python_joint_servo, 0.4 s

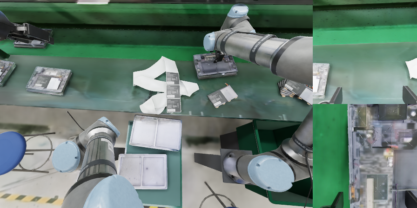R joints -72 -125 -91 -54 90 97, 671 -304 25, 0 0 -100, -98 -19 0, 88. L joints -45 -53 -110 -87 70 43, 370 441 431, 48 0 -88, -2 -100 -1, 87. Camera 51 15 753, 33 6 -94, 7 -100 -4
right.servo_j([-1.254, -2.184, -1.580, -0.950, 1.572, 1.697])
right.gripper.move(0.088)
left.servo_j([-0.779, -0.918, -1.913, -1.514, 1.225, 0.745])
left.gripper.move(0.087)

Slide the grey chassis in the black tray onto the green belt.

right.servo_j([-1.253, -2.178, -1.572, -0.961, 1.572, 1.696])
